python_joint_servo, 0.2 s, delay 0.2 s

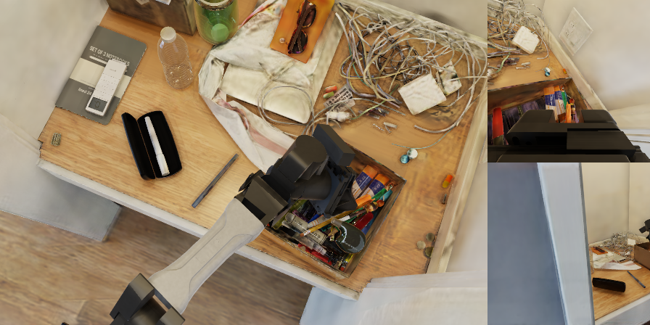R joints -17 156 142 -21 37 -16, 591 -300 98, 45 -76 -47, -51 -65 56, 10. Camera 360 -186 1007, 23 11 -97, 45 -89 0
arm.servo_j([-0.301, 2.730, 2.474, -0.374, 0.638, -0.287])
arm.gripper.move(0.010)

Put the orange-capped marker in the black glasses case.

arm.servo_j([-0.281, 2.504, 2.357, -0.378, 0.451, -0.311])
arm.gripper.move(0.000)
